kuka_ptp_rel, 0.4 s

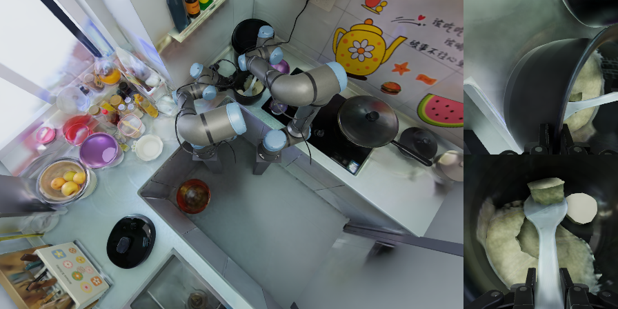R joints -66 -96 -113 -67 98 -123, 457 -109 130, -16 10 -98, 55 84 0, 26. L joints -68 -73 -143 -56 51 1, 382 37 141, 24 -60 -77, 29 -71 64, 14. Camera -352 -19 1207, 26 4 -97, 4 -100 -3

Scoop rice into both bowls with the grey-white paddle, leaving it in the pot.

R: PTP_REL {A1 -2.56, A2 -3.54, A3 5.60, A4 -6.40, A5 4.49, A6 -4.89}
R: GRIP(0.0)
L: GRIP(0.0)
